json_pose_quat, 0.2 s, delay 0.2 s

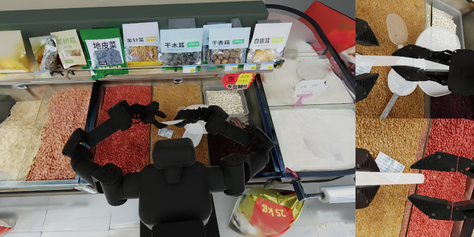R 442 -40 188, 23 57 -79, 95 4 31, 23. L 434 34 225, 16 -60 -78, -98 -4 -17, 49. Camera -195 -9 1281, 52 -3 -85, -8 -100 -1
{"right": {"position": [0.442, -0.040, 0.188], "rotation": [0.107, -0.620, -0.714, -0.309], "gripper": 0.023}, "left": {"position": [0.434, 0.034, 0.225], "rotation": [0.164, 0.661, -0.673, 0.288], "gripper": 0.049}}

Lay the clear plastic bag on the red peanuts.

{"right": {"position": [0.443, -0.042, 0.189], "rotation": [0.105, -0.619, -0.714, -0.309], "gripper": 0.000}, "left": {"position": [0.436, 0.028, 0.219], "gripper": 0.048}}
